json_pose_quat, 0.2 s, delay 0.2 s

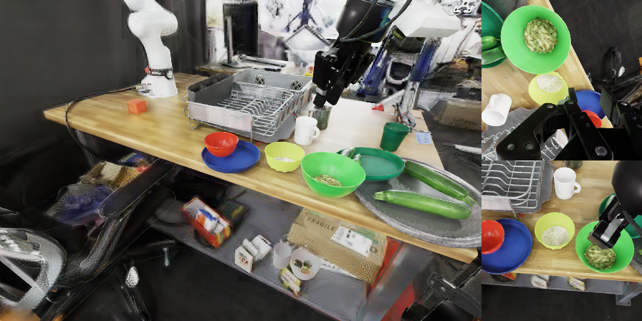R 491 171 259, 23 6 -97, -10 99 4, 36. Camera 177 530 404, 73 -40 -55, -47 -88 2
{"arm": {"position": [0.491, 0.171, 0.259], "rotation": [0.116, -0.049, 0.992, 0.026], "gripper": 0.036}}

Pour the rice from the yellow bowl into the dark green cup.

{"arm": {"position": [0.545, 0.181, 0.198], "rotation": [0.140, -0.062, 0.988, -0.009], "gripper": 0.035}}
